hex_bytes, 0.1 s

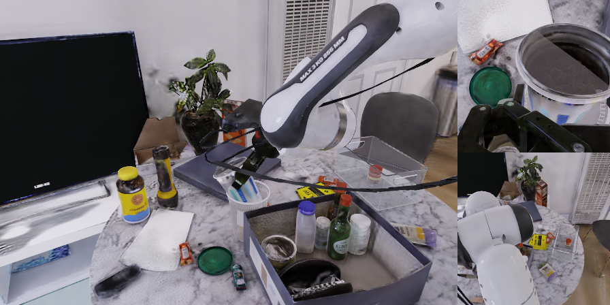R 23 414 668, -45 86 23, 44 -1 90, 87. Camera 596, -1 45 89, 100 3 0

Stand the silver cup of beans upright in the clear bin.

8398007FC80080080000F
